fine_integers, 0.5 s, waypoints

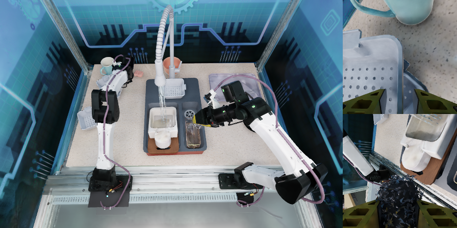R 184 -90 274, 6 79 -62, 21 -61 -76, 31. L 575 328 73, 43 51 -74, 51 -82 -27, 28. Camera -166 13 940, 50 0 -86, -1 -100 -1
18353,-8965,27445,-22313,-1985,-1823,3057,57474,32770,7290,-25209,-5821,-7914,2771

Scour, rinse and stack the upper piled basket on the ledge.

18365,-8959,27427,-22312,-1995,-1844,28,57332,32867,7215,-25224,-5842,-7886,2792
